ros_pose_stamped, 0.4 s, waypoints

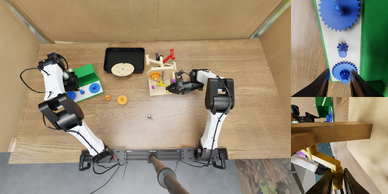R 367 -94 64, -7 97 -23, 1 -23 -97, 15. L 371 433 104, -2 -1 -100, 96 28 -2, 30. Camera 33 34 893, 33 1 -94, -1 -100 -1
right_pose: {position: {x: 0.3672, y: -0.0945, z: 0.0638}, orientation: {x: -0.783, y: -0.027, z: 0.023, w: 0.621}}
right_gripper: {position: 0.0147}
left_pose: {position: {x: 0.3711, y: 0.4329, z: 0.1039}, orientation: {x: -0.601, y: -0.799, z: 0.010, w: 0.002}}
left_gripper: {position: 0.0297}

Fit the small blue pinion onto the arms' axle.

right_pose: {position: {x: 0.3671, y: -0.0944, z: 0.0640}, orientation: {x: -0.783, y: -0.026, z: 0.024, w: 0.621}}
right_gripper: {position: 0.0000}
left_pose: {position: {x: 0.3735, y: 0.4363, z: 0.0462}, orientation: {x: -0.529, y: -0.849, z: 0.005, w: 0.000}}
left_gripper: {position: 0.0296}
